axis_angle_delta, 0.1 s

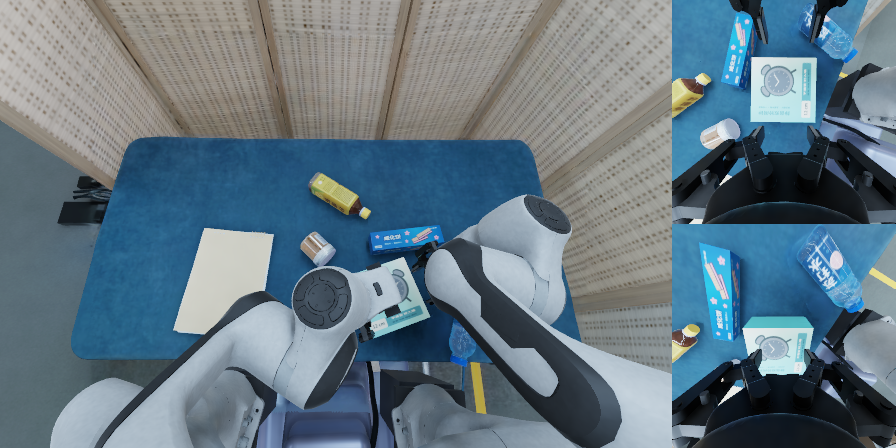R 291 -202 179, -14 23 -96, -92 -40 4, 67. L 231 -56 188, 8 -21 -97, -91 -40 1, 66. Camera 163 -1 857, 36 1 -93, 6 -100 1

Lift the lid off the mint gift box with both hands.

right position: 1.5 -1.9 -4.0; rotation: -0.13 -0.99 -0.03 1.6; gripper: 6.7
left position: -0.3 1.3 -4.2; rotation: 0.85 -0.05 -0.52 1.0; gripper: 6.6
